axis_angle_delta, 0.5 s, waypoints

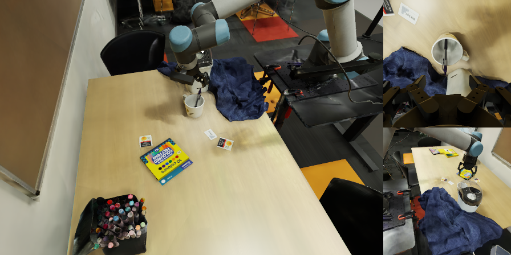R 658 23 197, -24 -29 -93, 78 -63 0, 85. Camera 855 756 820, -15 -61 -78, -97 25 -1

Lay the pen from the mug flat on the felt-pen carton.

position: -3.4 -3.2 -8.3; rotation: 0.16 -0.44 -0.88 0.3
